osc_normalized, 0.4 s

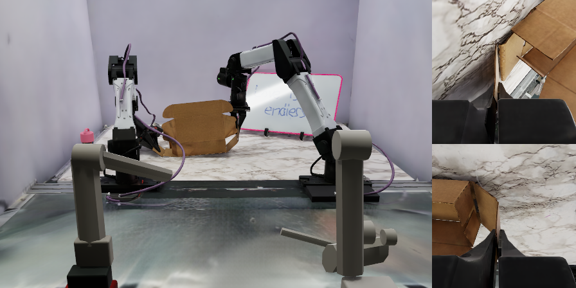R 338 -38 88, 7 4 -100, 1 -100 -4, 1. L 318 257 18, -24 -74 -62, 0 -64 76, 1. Camera -1078 50 461, 96 -1 -29, -1 -100 0

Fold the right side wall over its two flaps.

[0.015, 0.241, 0.028, -0.002, -0.016, 0.008, 1.00, 0.000, -0.002, 0.000, 0.000, 0.000, 0.000, 1.00]
